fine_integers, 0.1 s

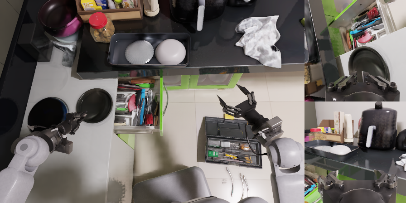R 423 -340 192, 95 21 -25, 23 -97 3, 88. L 526 253 126, 56 -40 -72, -59 43 -69, 13. Camera 146 -37 1004, 37 -1 -93, -26 -96 -10
42284,-34045,19201,-23703,-2964,-18510,8778,52581,25312,12553,-12004,23461,-9351,1281

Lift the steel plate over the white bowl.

42284,-34046,19201,-23703,-2964,-18510,8780,50721,27660,10727,-12399,23257,-9217,1294
